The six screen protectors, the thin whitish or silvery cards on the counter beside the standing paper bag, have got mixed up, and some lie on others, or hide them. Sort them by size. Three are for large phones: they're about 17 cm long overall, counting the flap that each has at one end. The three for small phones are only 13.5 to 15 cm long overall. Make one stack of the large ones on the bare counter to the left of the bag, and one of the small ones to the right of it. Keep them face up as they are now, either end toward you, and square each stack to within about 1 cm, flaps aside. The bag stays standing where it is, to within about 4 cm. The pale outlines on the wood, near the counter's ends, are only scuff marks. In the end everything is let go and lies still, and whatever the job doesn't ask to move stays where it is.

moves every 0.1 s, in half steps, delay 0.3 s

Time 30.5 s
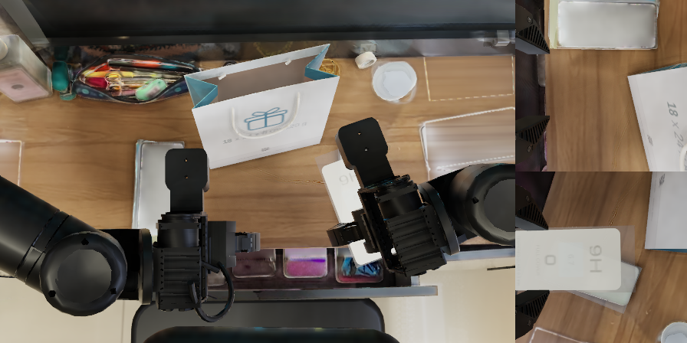C578 R539698275500599512594496533073e618616254 L482698268502599512600498500075e401605272

R374502472497512505500 L357492493
R376502474498514502500e372508572 L363492504
R376502476498512502500e362486571 L358490511e511618255
R381500481500510502500 L354490514504496499500e528572321
R381500481500512502500 L354492510503494504500e527530382
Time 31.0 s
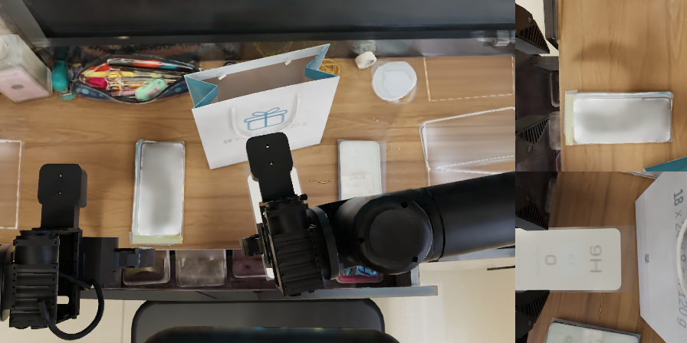C578 R508698269498599511598500520073e593629269 L446698263500600510600500499075e370604226

R379502481498512500500e364490522 L392492507
R381500489498512500500e370488509 L424492508
R399502516498512502500 L452494504
R414506534494510503500 L468496503
R445510562492508499500e462482502 L486498502
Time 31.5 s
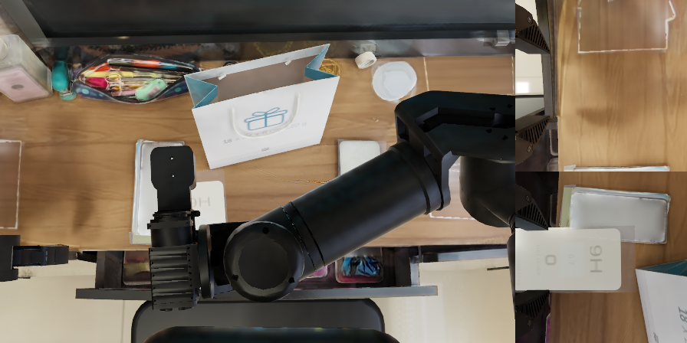C578 R478699265497599510600502508073e561628279 L417696264500599511600500499075e373618191

R466512578490504500500 L492500503
R484522576492504499500e495508495
R490530562492504501500
R494536525492502499500e499536480
R497532509
